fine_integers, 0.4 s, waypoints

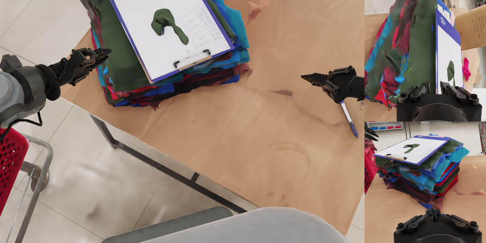R 448 -443 188, 65 55 -53, 64 -77 -2, 0. L 614 18 238, 47 -72 -51, 9 -54 84, 24. Camera 101 -29 1039, 35 -10 -93, -27 -96 0
44789,-44347,18848,-23431,-8285,-12850,0,61416,1838,23815,21092,3801,4792,2430

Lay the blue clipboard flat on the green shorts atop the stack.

44791,-44349,18848,-23428,-8292,-12849,0,61430,1993,23719,21139,3842,4781,2414
